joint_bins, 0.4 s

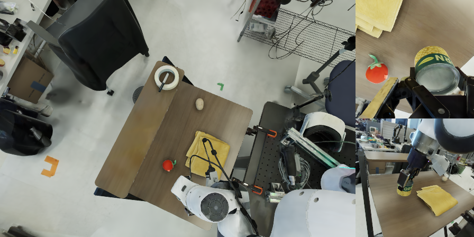R joints 24 39 2 -117 3 169 -9, 572 277 96, 17 12 -98, -52 86 2, 64. Camera 643 166 949, 9 -21 -97, -92 -38 0

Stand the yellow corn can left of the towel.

140 134 125 119 129 141 136 67
